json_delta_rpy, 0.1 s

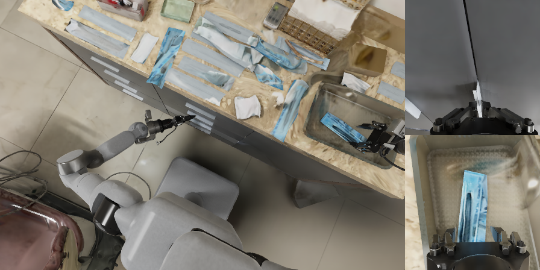R 546 -370 860, 17 21 -96, 98 -9 15, 60. L 427 201 458, 70 -70 -17, 12 -12 99, 7. Camera 202 57 1676, 13 5 -99, 45 -89 1

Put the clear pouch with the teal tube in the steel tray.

{"right": {"position": {"x": -0.5, "y": -0.4, "z": 9.5}}, "left": {"grip": 0.00}}
